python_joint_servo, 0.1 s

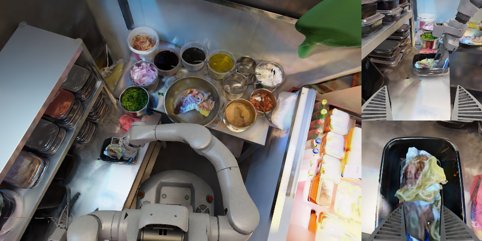R joints 33 14 -108 -73 93 -54 -5, 343 270 78, 3 31 -95, 100 -8 0, 64. L joints 170 -13 -36 -135 -40 -34 -44, 39 386 278, 82 -7 -57, -9 -100 0, 119. Camera 53 -45 1407, 34 2 -94, 5 -100 0
right.servo_j([0.574, 0.245, -1.893, -1.282, 1.616, -0.943, -0.087])
right.gripper.move(0.064)
left.servo_j([2.970, -0.228, -0.631, -2.350, -0.702, -0.588, -0.775])
left.gripper.move(0.119)

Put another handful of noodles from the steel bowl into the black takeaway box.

right.servo_j([0.575, 0.244, -1.893, -1.284, 1.612, -0.940, -0.080])
right.gripper.move(0.065)
